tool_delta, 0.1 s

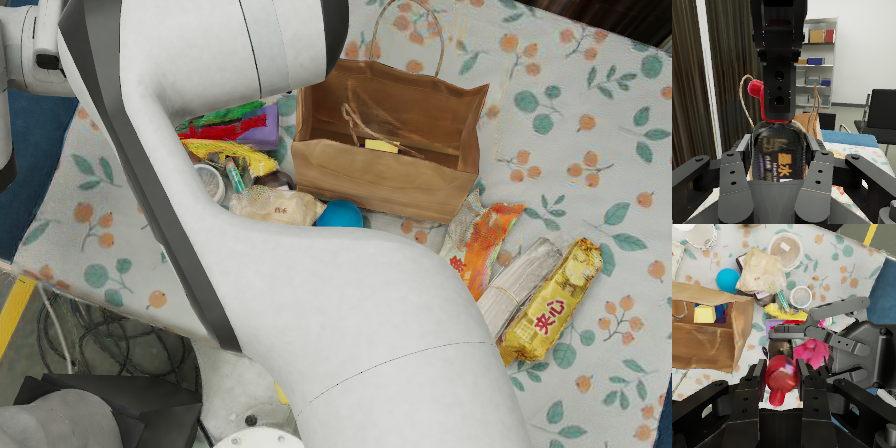R -96 762 317, -8 100 1, -100 -9 5, 26. L -103 814 319, 100 9 -5, -5 0 -100, 45. Camera 1125, 0 98 19, 100 0 0

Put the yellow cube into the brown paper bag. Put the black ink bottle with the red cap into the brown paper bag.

R500500500500500500474 L500500500500500500529
